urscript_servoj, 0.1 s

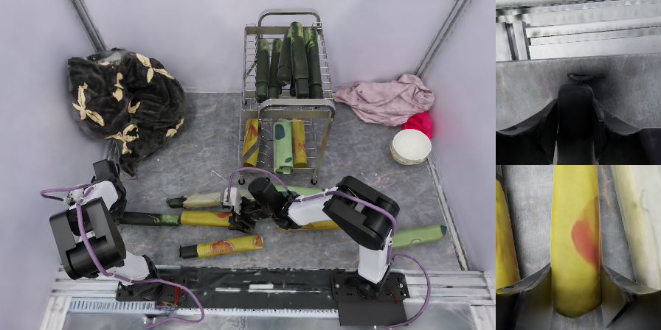R joints 53 108 46 26 -27 -18, 203 85 19, 5 85 -52, 100 -7 -2, 41. L joints 24 86 40 -30 -31 -57, 214 466 19, 0 55 -84, 100 -7 -4, 34. Camera -158 12 962, 51 2 -86, 0 -100 -2
servoj([0.9288, 1.8862, 0.7969, 0.4528, -0.4765, -0.3143]) # right
rq_move(137) # right
servoj([0.4199, 1.4962, 0.7068, -0.5205, -0.5333, -1.0014]) # left
rq_move(158) # left

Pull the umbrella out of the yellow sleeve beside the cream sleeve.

servoj([0.9286, 1.8857, 0.7969, 0.4515, -0.4764, -0.3143]) # right
rq_move(255) # right
servoj([0.4494, 1.5005, 0.7534, -0.4674, -0.5692, -0.9473]) # left
rq_move(255) # left
